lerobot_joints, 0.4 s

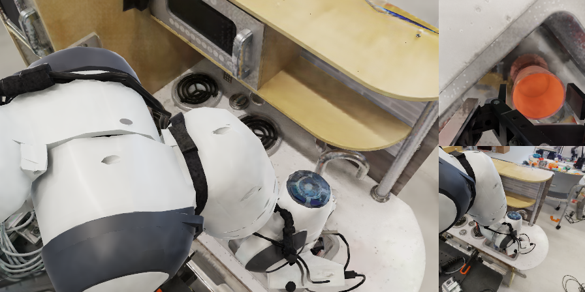R joints -27 66 5 -99 -16 165 -60, 558 -201 -32, 0 -1 -100, -77 63 0, 69. Camera 238 -348 898, 37 41 -83, 74 -67 0
{"j1.pos": -26.8, "j2.pos": 66.1, "j3.pos": 5.0, "j4.pos": -98.7, "j5.pos": -16.4, "j6.pos": 165.1, "j7.pos": -59.7, "grip.pos": 78}

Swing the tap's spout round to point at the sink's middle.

{"j1.pos": -27.0, "j2.pos": 66.0, "j3.pos": 5.4, "j4.pos": -98.8, "j5.pos": -16.3, "j6.pos": 164.8, "j7.pos": -60.0, "grip.pos": 79}
